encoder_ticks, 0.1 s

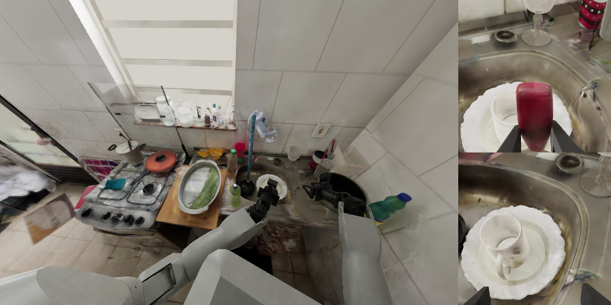R joints -9 -13 3 92 7 -37 48, 658 -161 172, 60 59 -53, 66 -75 -8, 56. L joints -3 14 -32 -106 21 19 -26, 565 16 169, 94 -18 -29, -16 -98 8, 18. Torso joints -81. Base. Head 25 46. Camera 128 79 800, 65 30 -70, 43 -90 0
1946,1898,2083,3098,2128,1623,2595,56,2010,2205,1687,843,2291,2261,1749,18,-81,0,0,2048,2331,2575

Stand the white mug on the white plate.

1946,1898,2083,3098,2128,1623,2595,57,2070,2169,1687,936,2262,2206,1732,0,-81,0,0,2048,2331,2576
